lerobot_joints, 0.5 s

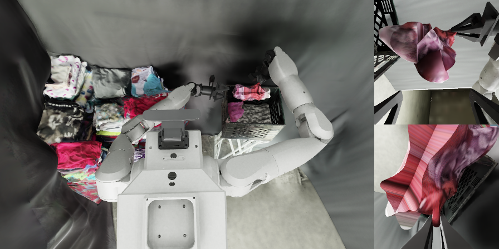R joints -74 -68 72 82 4 13 94, 607 -502 531, -2 3 -100, 91 41 -1, 9. L joints 48 9 -62 -69 125 48 3, 576 -300 479, -14 -99 -5, -10 -3 99, 89. Camera -185 -30 1525, 47 -2 -88, -4 -100 0
{"right_j1.pos": -74.3, "right_j2.pos": -68.1, "right_j3.pos": 71.6, "right_j4.pos": 81.6, "right_j5.pos": 4.2, "right_j6.pos": 12.5, "right_j7.pos": 93.7, "right_grip.pos": 10, "left_j1.pos": 47.5, "left_j2.pos": 8.6, "left_j3.pos": -61.7, "left_j4.pos": -69.0, "left_j5.pos": 125.5, "left_j6.pos": 48.4, "left_j7.pos": 3.5, "left_grip.pos": 99}

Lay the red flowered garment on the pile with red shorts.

{"right_j1.pos": -74.7, "right_j2.pos": -68.1, "right_j3.pos": 71.7, "right_j4.pos": 81.6, "right_j5.pos": 3.9, "right_j6.pos": 12.5, "right_j7.pos": 93.7, "right_grip.pos": 0, "left_j1.pos": 47.6, "left_j2.pos": 8.6, "left_j3.pos": -61.7, "left_j4.pos": -68.9, "left_j5.pos": 125.5, "left_j6.pos": 48.4, "left_j7.pos": 3.6, "left_grip.pos": 100}
